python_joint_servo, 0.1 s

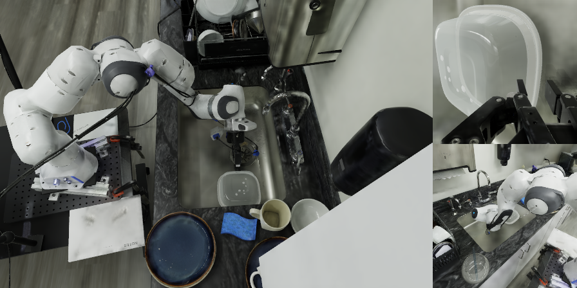R joints 18 56 -16 -91 -43 123 45, 625 -109 -116, -9 -76 -65, 8 64 -76, 28. Camera 464 -521 974, 8 44 -89, 98 -20 -1
arm.servo_j([0.321, 0.986, -0.279, -1.589, -0.750, 2.151, 0.793])
arm.gripper.move(0.028)

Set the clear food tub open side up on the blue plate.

arm.servo_j([0.343, 0.920, -0.299, -1.638, -0.767, 2.103, 0.787])
arm.gripper.move(0.035)
